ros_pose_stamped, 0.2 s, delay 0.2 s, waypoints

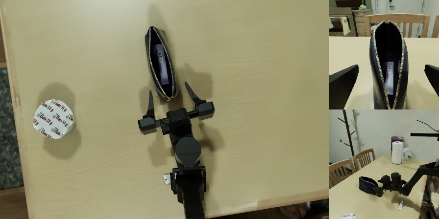R 563 -3 95, 97 12 -19, 12 -99 -1, 86. Camera 434 18 1213, 8 0 -100, -13 -99 -1
pose: {position: {x: 0.5629, y: -0.0033, z: 0.0952}, orientation: {x: -0.771, y: -0.042, z: -0.634, w: 0.041}}
gripper: {position: 0.0860}

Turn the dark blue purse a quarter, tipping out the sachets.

pose: {position: {x: 0.5920, y: 0.0029, z: 0.0732}, orientation: {x: -0.772, y: -0.041, z: -0.633, w: 0.040}}
